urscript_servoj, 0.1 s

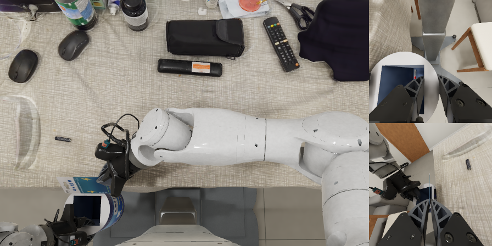R joints -46 -71 -6 -95 64 37 14, 135 188 77, -37 69 -62, 86 -1 -52, 1. L joints 38 -7 54 -117 -4 6 4, 0 238 -25, -1 -42 -91, -100 1 0, 27. Camera 153 0 849, 16 -2 -99, 0 -100 2
servoj([-0.8108, -1.2330, -0.0992, -1.6644, 1.1252, 0.6382, 0.2419]) # right
rq_move(252) # right
servoj([0.6547, -0.1238, 0.9488, -2.0338, -0.0690, 0.0970, 0.0770]) # left
rq_move(179) # left

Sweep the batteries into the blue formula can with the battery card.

servoj([-0.7807, -1.2745, -0.0728, -1.6118, 1.1330, 0.6511, 0.2494]) # right
rq_move(255) # right
rq_move(255) # left
